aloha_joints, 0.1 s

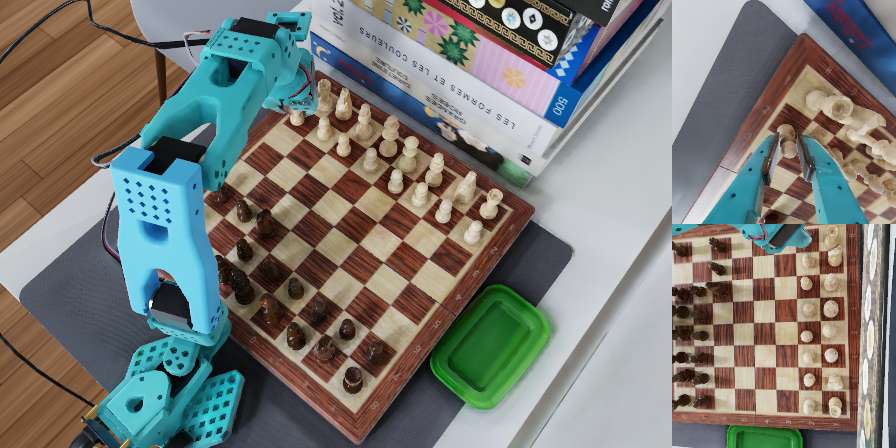R joints -24 23 -10 59 -74, 260 104 56, 30 12 -94, 60 -79 9, 11. Camera -4 -174 548, 33 30 -89, 66 -75 -1
[-0.425, 0.406, -0.173, 1.035, -1.294, 0.10]

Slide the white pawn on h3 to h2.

[-0.414, 0.402, -0.173, 1.020, -1.301, 0.00]
